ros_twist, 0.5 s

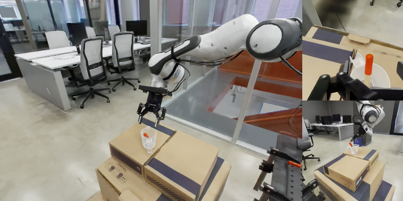R 696 68 149, -19 69 -70, 96 26 -1, 76. Camera 291 544 613, 55 -69 -47, -79 -62 -2

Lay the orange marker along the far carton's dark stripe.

twist: {linear: {x: 0.000, y: 0.001, z: 0.000}, angular: {x: 0.00, y: 0.00, z: 0.00}}
gripper: {position: 0.075}
